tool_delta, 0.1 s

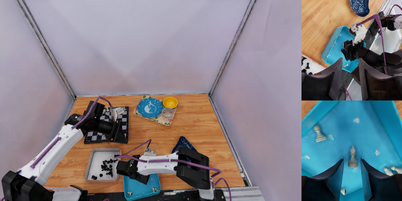R -33 865 217, 16 94 31, 91 -1 -42, 34. L -121 646 325, 80 59 10, 54 -63 -56, 32. Camera 886, 1 74 67, 100 -1 0

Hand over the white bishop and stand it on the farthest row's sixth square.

R499501498500499500501 L500500500500500500499
